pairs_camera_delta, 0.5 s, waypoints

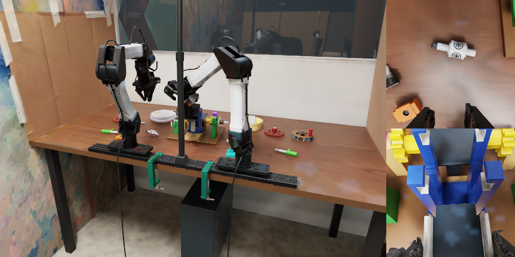R -7 -51 1369, 19 41 89, 96 14 -26, 44. L -223 -144 1391, 6 82 56, 90 20 -40, 26. Camera 575, 0 -93 -36

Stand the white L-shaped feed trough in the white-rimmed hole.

R: position x=+5 y=+6 z=+9 rotation rx=-0.5 ry=+0.6 rz=-0.9 grip=-44 | L: position x=+0 y=+0 z=+0 rotation rx=+0.0 ry=+0.1 rz=+0.0 grip=-1
